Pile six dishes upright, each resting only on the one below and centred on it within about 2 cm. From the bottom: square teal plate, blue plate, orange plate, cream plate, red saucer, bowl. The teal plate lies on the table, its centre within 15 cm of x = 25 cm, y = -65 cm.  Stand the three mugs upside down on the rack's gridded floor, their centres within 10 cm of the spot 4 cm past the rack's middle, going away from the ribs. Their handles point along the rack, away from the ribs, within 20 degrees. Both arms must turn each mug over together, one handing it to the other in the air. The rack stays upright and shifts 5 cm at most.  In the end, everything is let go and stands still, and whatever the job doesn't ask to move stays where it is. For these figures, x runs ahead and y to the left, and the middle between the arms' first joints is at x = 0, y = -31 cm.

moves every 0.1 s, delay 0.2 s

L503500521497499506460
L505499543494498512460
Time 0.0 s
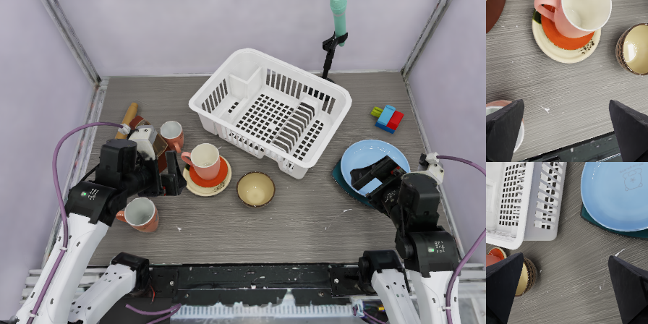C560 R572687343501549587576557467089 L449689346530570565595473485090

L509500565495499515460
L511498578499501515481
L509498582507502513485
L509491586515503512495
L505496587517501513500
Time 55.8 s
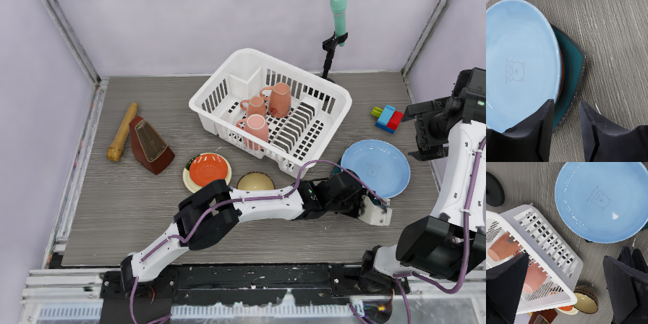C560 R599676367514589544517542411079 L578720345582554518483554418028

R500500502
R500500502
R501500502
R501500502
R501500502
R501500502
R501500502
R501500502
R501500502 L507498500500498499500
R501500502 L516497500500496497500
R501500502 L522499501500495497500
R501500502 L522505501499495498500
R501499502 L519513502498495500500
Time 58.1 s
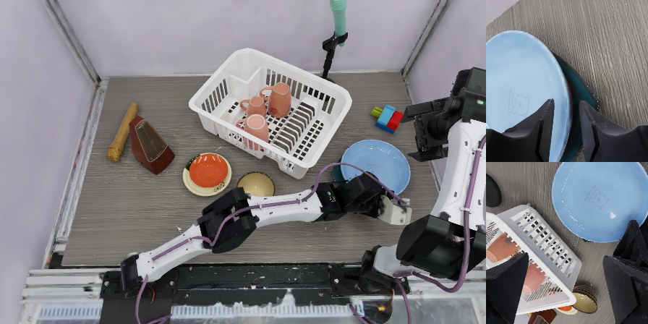C560 R599677367515589543517541410079 L592723347584550521487556418028

L498504499
L499503499
L499503500
L499503500
hold
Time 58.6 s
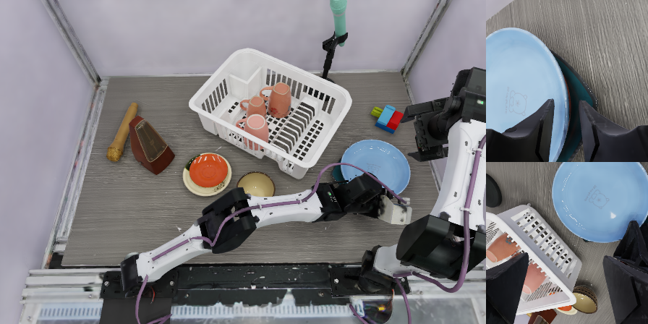C560 R599677367515589543517541410079 L592724346583551522488555417028

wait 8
L500504502500500500490
L501507504500500500490
L501507504500500500493
L501504504
L501497504501499499482
L500497503501500499482
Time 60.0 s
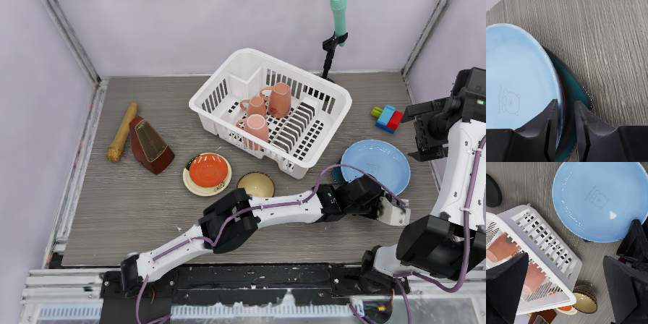C560 R599677367515589544517541410079 L592726347583552522488555417019

L500499502500500500489
hold
L500490499
L499479499
L498466499499503501496
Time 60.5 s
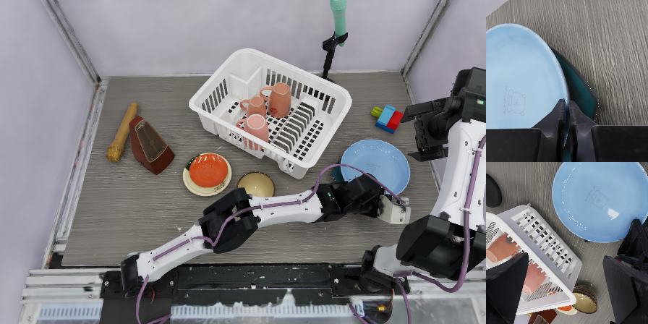C560 R599677367515589544517541410079 L592725348583550523489556418005

L497454499500505500496
L494441496501508498496
L491429494502509496496
L486417489503511494496
L483405484503512492496
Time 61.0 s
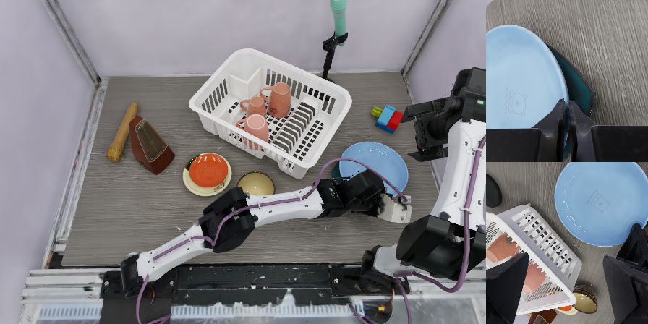C560 R599677367515589544517541410079 L590724346580557518483551416005

L489408489505509489496
L498413497507506486496
L507418505510504483496
L510422509511502482496
L510422511512501482496
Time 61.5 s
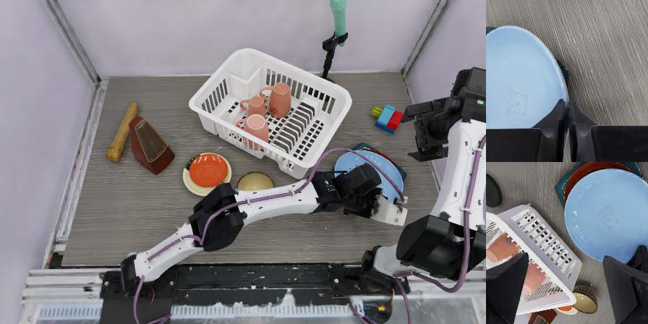C560 R599677367515589544517541410079 L582719339576565505470541414005

L512421512512501481496
L512422511512501482496
L512426510510501482496
L511436508509500484496
L511450508507499486496
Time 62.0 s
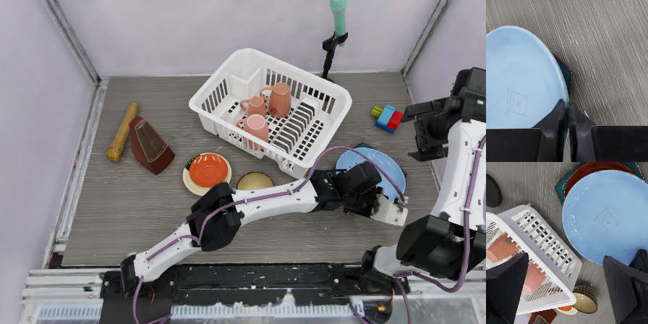C560 R599677367515589544517541410079 L583713339578562506469546416005

L510468506504499490496
L507486505502499494496
L504500502
L503505500
L502505500
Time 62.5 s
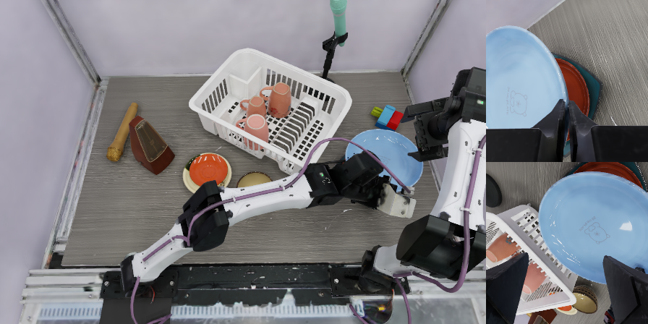C560 R599677367515589544517541410079 L585699341585552509476554420005

L502505500
L502505500
L502505500
L502505501
L502505500
L502506500
L501507500
L500509500
L500509499
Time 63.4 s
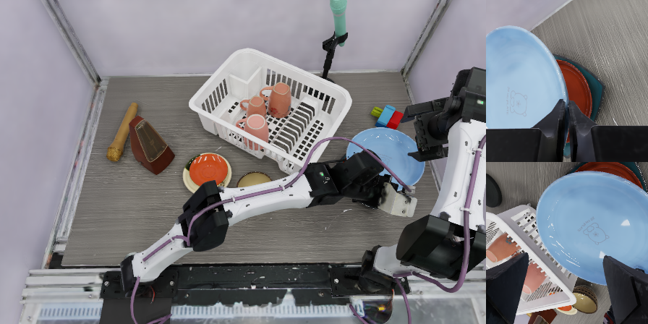C560 R599677367515589544517541410079 L586697341586550510477555420005

L500509499
L500507500
L499504500
hold
hold
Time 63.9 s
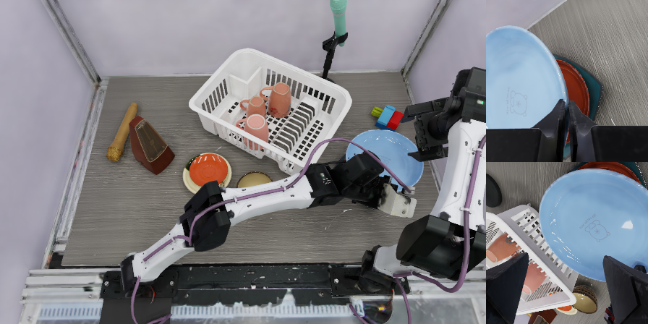C560 R599677367515589544517541410079 L586700341585552509476554419005

hold
R500500500500500500460 L484494487500508501496
R500500500500500500460 L469489474500517502496
R500500500500500500460 L453482463501523502496
R500500500500500500483 L444464456501526501496
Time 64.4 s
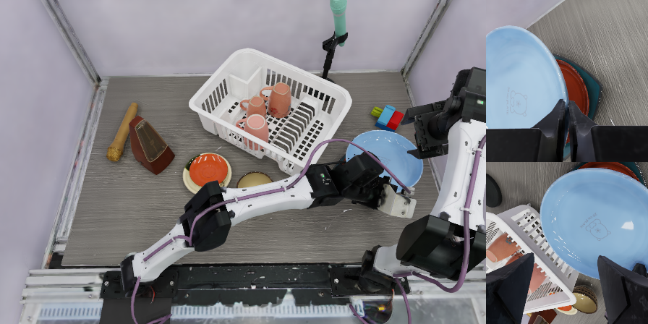C560 R599677367515589544517541410054 L585702341585553508474553420005

R500500500500500500488 L444442460503522497496
L444433463504517495496
L443437475504505497496
L440449485503495502496
L439466499502485507496
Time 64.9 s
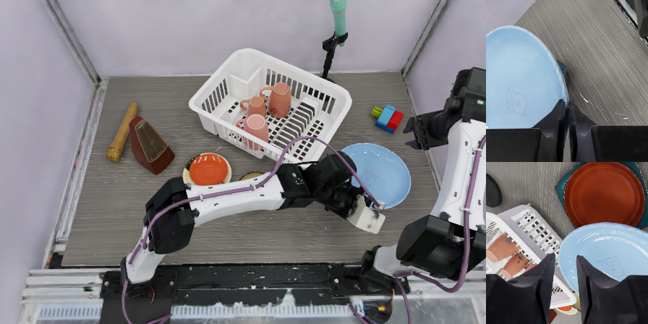C560 R599677367515589544517541410024 L567692329584554491458552426005

L437481512500477510496
R495519488498503501500 L438496518498475513496
R489538477495506502500 L439504520497475513496
R484555466495510503500 L454510515497482512496
R484556463497514503500 L467513508498489510496
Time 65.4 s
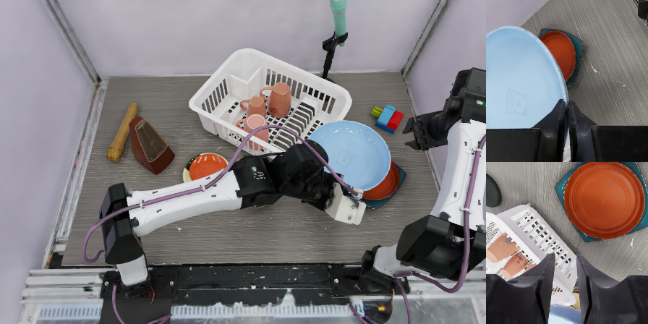C560 R597681365514590541516539409024 L548673331584554510473556421005

R487553466501516501500 L478513503498494508496
R489552469503517500500 L483512499498497507496
R491552473503516497500 L484511498498498506496
R494551476503515496500 L485511497499498506496
R500547485506513493500 L487509497499498505496
